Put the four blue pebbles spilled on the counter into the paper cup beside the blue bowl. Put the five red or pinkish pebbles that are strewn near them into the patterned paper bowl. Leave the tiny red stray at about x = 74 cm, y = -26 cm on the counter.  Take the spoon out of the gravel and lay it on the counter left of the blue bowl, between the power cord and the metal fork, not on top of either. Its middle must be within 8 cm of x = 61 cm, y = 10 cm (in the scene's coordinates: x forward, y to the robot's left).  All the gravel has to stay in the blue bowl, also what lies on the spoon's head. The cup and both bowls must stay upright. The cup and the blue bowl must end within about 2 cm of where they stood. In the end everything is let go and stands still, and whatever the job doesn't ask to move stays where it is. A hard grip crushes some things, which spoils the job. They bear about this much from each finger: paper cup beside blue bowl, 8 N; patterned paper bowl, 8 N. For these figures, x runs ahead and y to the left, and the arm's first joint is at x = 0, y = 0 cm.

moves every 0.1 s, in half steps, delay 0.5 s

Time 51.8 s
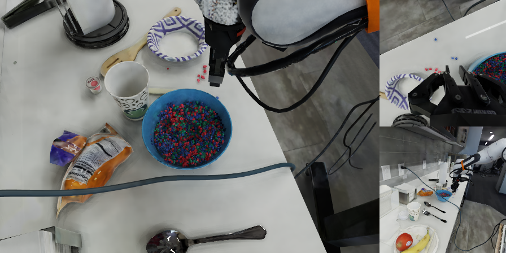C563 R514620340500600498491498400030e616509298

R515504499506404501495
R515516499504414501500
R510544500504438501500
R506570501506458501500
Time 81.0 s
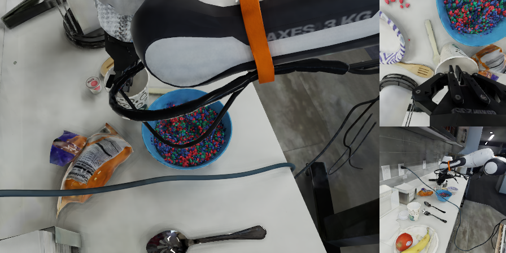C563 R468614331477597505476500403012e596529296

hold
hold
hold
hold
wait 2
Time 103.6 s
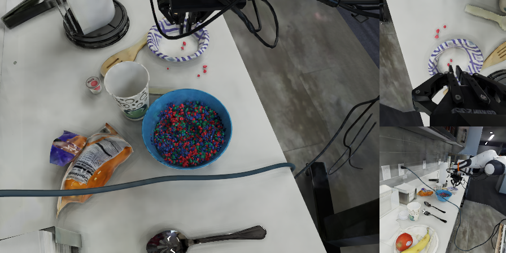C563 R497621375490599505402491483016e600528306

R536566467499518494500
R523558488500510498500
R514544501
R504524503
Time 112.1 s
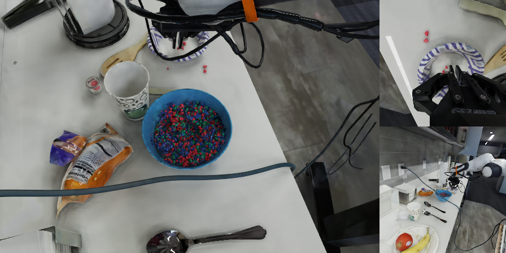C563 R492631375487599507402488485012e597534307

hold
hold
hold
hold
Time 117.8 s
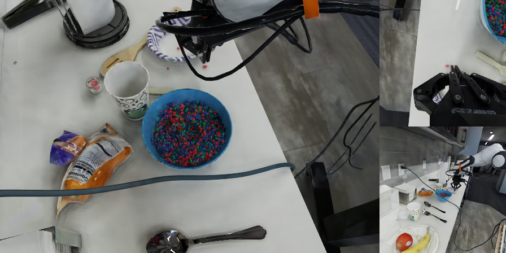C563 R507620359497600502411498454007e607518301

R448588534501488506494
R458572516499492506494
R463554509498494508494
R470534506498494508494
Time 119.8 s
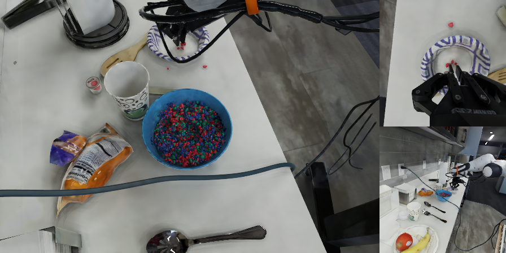C563 R493632378488599507420494440013e598535310

R505498497
R505498497
R505498497
R505498497
R505498497
R505498497
R505498497
R505498497
R505498497
R505500497
R505500497
R502500498
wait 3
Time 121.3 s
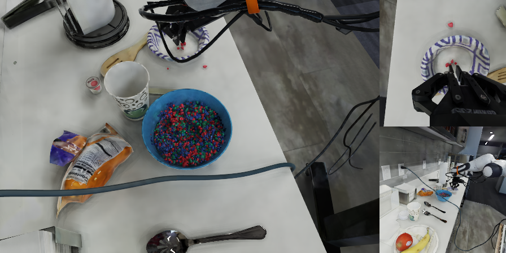C563 R493631378488599507420494440013e598534310

hold
R500482502
R500464502
R502430498
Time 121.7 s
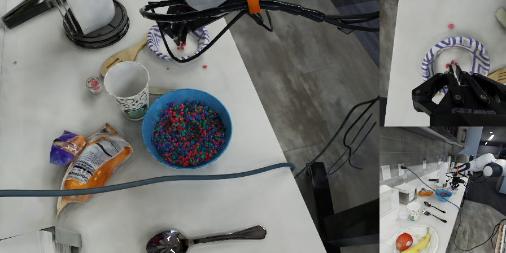C563 R494631378488599506420494440013e598534310

R505404497
R522406482499496496500
R537422469500492492500
R562458448499484487511
R582490431497478483511
R593514425498476481514
R595522426498476481505
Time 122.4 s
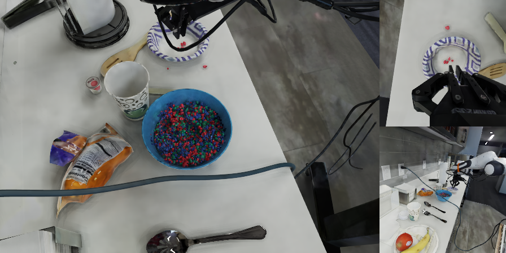C563 R494620376487599505420493440013e601529309

R577538447499478485506
R556550467500482488500
R532556492503488495500
R510558510506490499500
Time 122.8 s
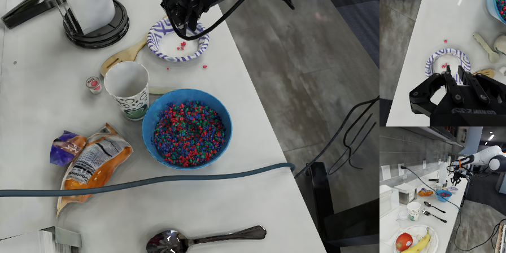C563 R500615368492600501423494436025e605522306

R496554522506492501500
R487552524506494501500
R481546525506496501500
R479542524505496503500
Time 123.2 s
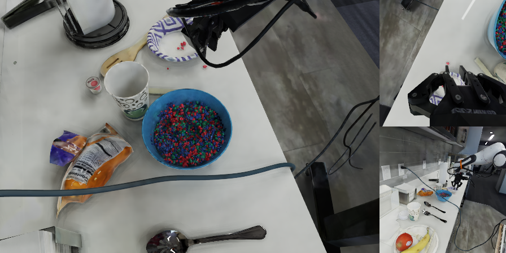C563 R511622357501600497429498430031e609516302

R479530522505496503500
R479520522505496503500
R479512520505496505500
R479508520505496505500
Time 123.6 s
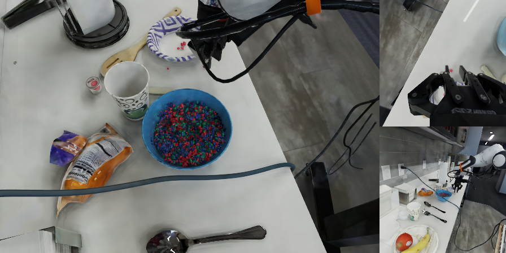C563 R513628358502600497430499429031e608517302

R479508520505496505500
R482508519504496503500
R485508515
R487506514
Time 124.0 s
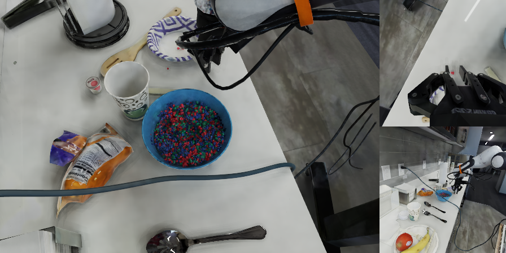C563 R513631358502600498430500429031e607518302

R489504512
R492502509
R495500505
hold
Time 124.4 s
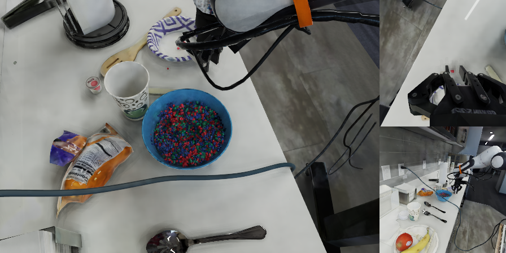C563 R512631359501600499431500428031e606519302

hold
R505498497
R505498497
R505498497
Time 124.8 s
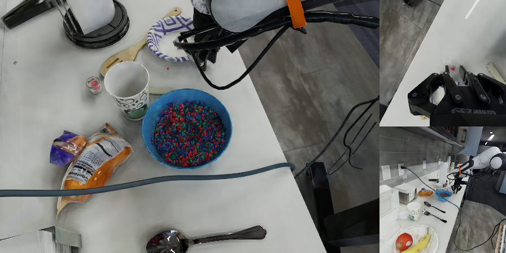C563 R511632360500600499431500428031e605520303

R505498497
R505498497
R505498497
R505498497
R505498497
R502498498
R502498498
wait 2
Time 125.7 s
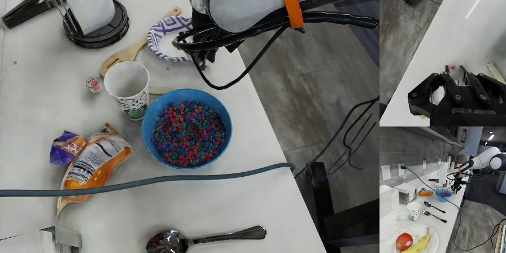C563 R510632361500600500431500427031e605521303

R500500500
R500502500
R498506500
R498508500
R500510500
R498514500
R500516500
R500516500
R500516498
R500516498
R498516500
R498516500
R498514500
R498514500
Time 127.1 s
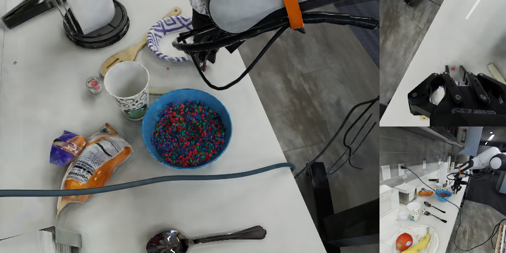C563 R510633360501600500431500427031e605521303

R498512500
R496512499
R496512501
R496508501
R495506503
R496502501
hold
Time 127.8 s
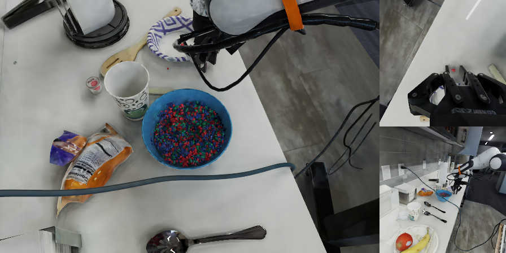C563 R511634360501600499431500427031e605521303

hold
hold
hold
R500498498500500502469
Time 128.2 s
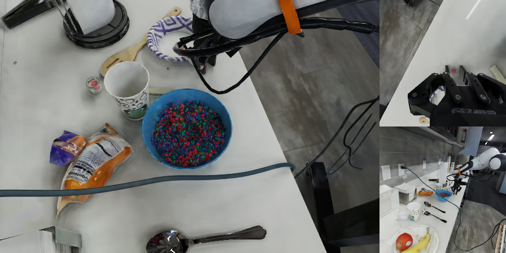C563 R511635360501600500431501427031e604521303

R500498498500500502469
R500498498500500500471
R503498496500500500482
R502498498500500500492
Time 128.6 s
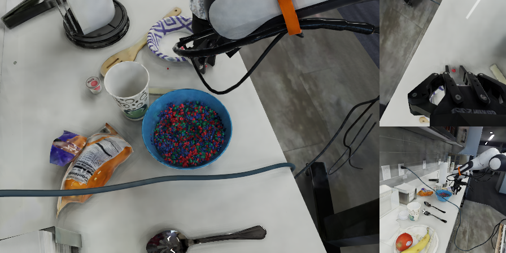C563 R510635360501600500431501428031e604522303

R502498498500500500492
R502498498500500500492
hold
hold
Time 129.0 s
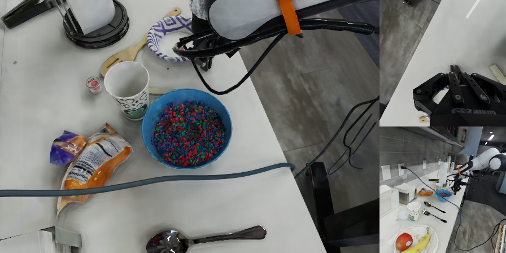C563 R510635361500600500431500428009e604522303

hold
hold
hold
hold
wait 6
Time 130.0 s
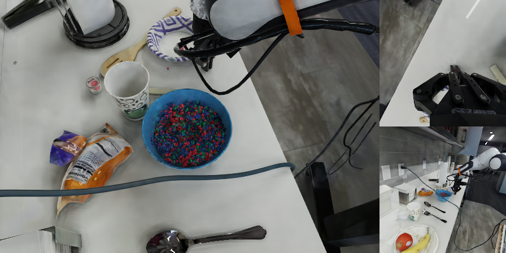C563 R510635360500600500431500427009e605521303

R502482498
R502464498
R502432502
R501408506500498500492
R485412532504492503492
R465426558507486506492
R442458590511478508492
R427488614512472509492
R428528610511472506492
R431562598509476506492
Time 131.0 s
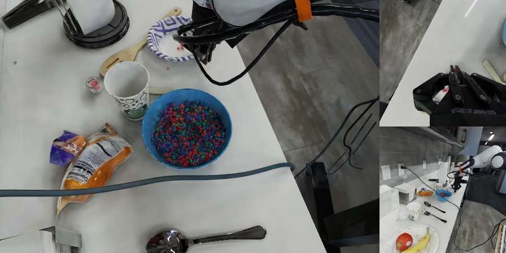C563 R509624361497600501431498428009e607518303

R443582566505482503492
R453588541502488502492
R463572523500490502492
R470554514500492502492
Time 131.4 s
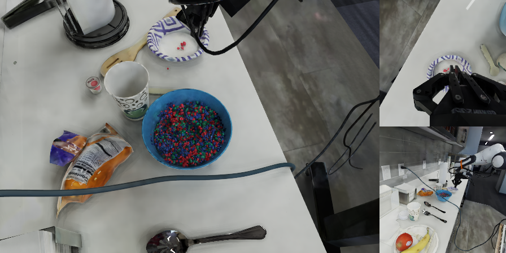C563 R503616371490599505437498422009e607519305

R475532511499494504492
R479516512499494504492
R481508510498494502514
R483506511498494502507
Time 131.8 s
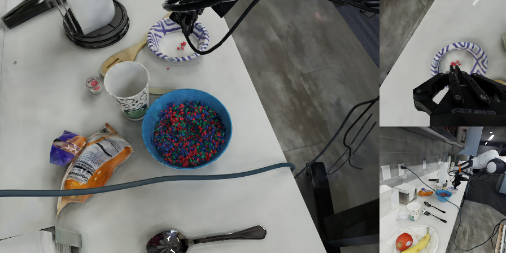C563 R498626379489599508442500418009e602528310

R486508509498494502507
R488512508
R490512508
R491508506
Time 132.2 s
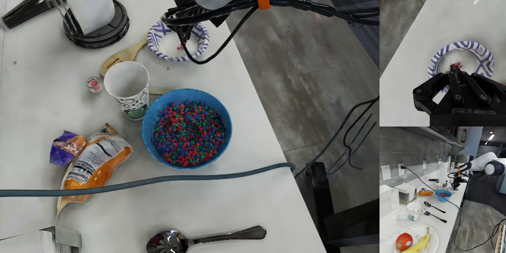C563 R497630380489599508443500418009e600531311

R493504503
R496498499
R499496496
R501496496
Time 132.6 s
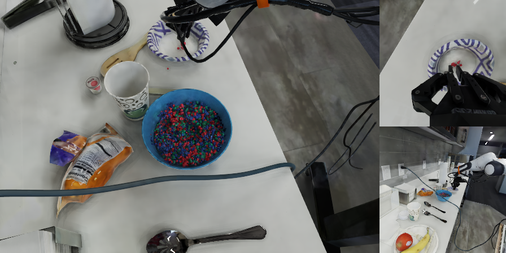C563 R496630380488599508444500417015e600532312

R503498496
R504498499
R504500499
R504500499
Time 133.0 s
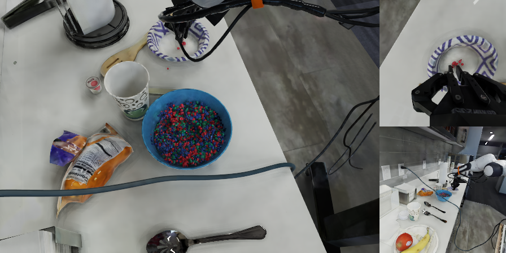C563 R495632381487599507445499417015e599534313

R504500499
R504500499
R504500499
R504500499
R504500499
R504500499
R504500499
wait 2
R502496498
R502496500
R502496500
R500496500
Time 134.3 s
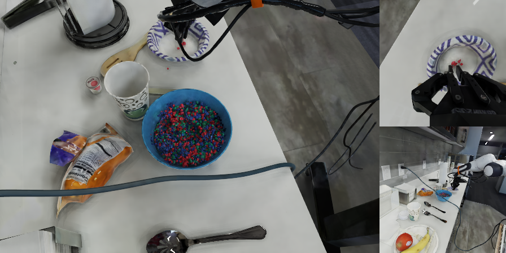C563 R495632381488599507445499416015e599534313

hold
hold
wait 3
R500482500
R500464500
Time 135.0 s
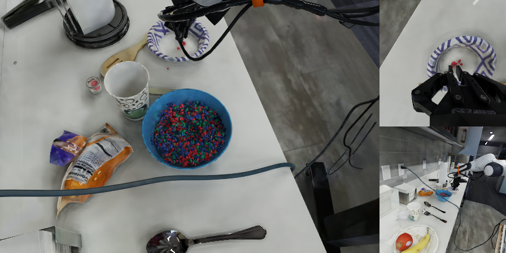C563 R495631381488599507445499416015e599534313

R500424500
R502388498
R512368482500498498507
R521360470500496498507
R542378437501488496523
R564402409501482494517
R585424387504478493532
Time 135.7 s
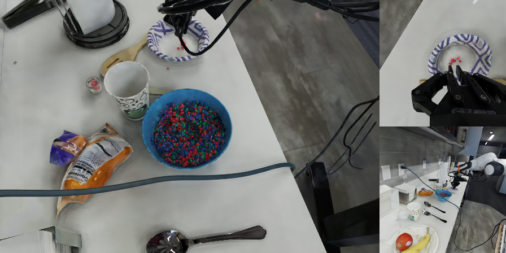C563 R495626381487599507445499416015e601531312

R598432375504474493522
R602434374503472495534
R601432378505472497529
R590438394506474499530
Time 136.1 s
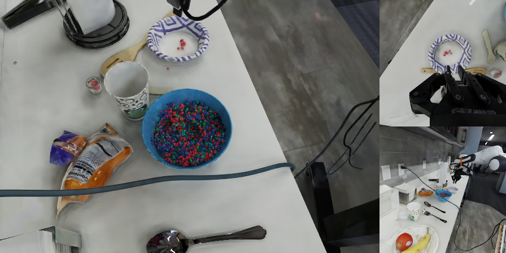C563 R496603374485599506448497415035e608520307

R578446408506476501520
R557460434506482501514
R540472455506486501505
R523484480508490502500
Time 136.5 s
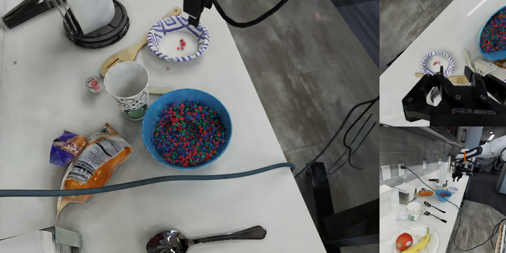C563 R508593355488599503457498410065e620506298

R507494497508492502500
R496496507508494502500
R492496511508494502500
R489496512508494502500
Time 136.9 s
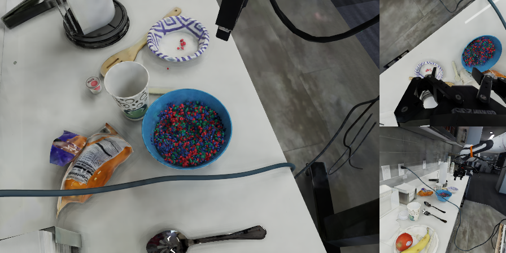C563 R517586343488599502464497407087e632498293

R489494512508494502500
R490494510506496501500
R492496507
R494496507
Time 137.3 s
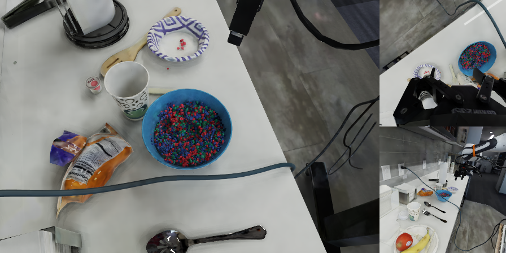C563 R521586340488599501466497406089e636496292

R496496507
R497498505
R497498504
R496498501
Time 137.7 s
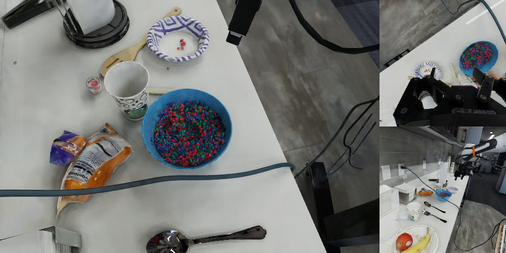C563 R520585341487599504468499405089e636496292

hold
hold
hold
hold
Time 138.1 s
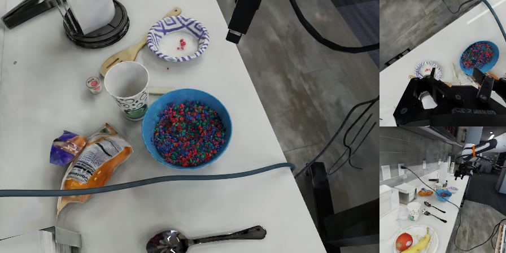C563 R520585341487599504468500405089e636496292

hold
hold
hold
hold
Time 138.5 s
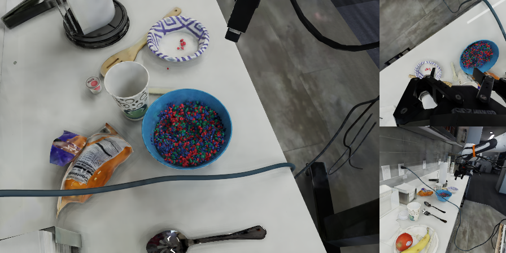C563 R519585342486599505468500405089e636496292

hold
hold
hold
hold
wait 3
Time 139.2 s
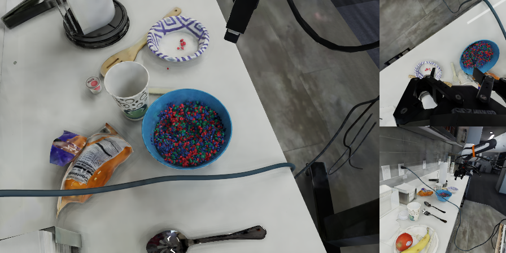C563 R519585342487599504468500405089e636496292

hold
hold
hold
hold
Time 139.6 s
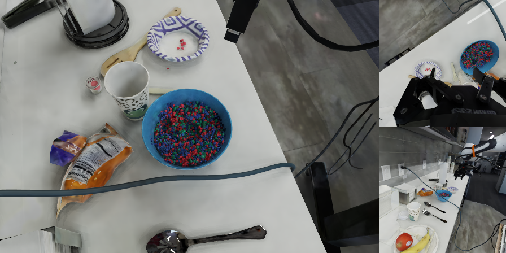C563 R519585342487599504468500405089e636496292

hold
hold
hold
hold
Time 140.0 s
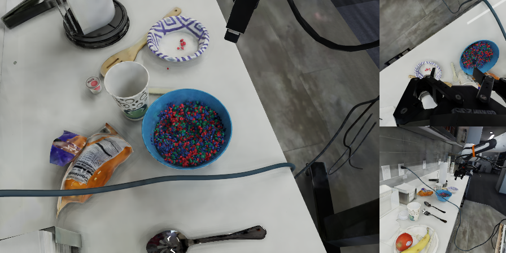C563 R519585342487599504468500405089e636496292

hold
hold
hold
hold
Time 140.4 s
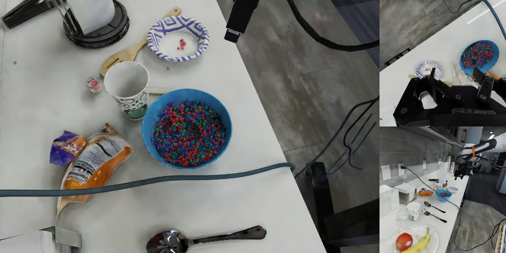C563 R519585342487599504468500405089e636496292

done
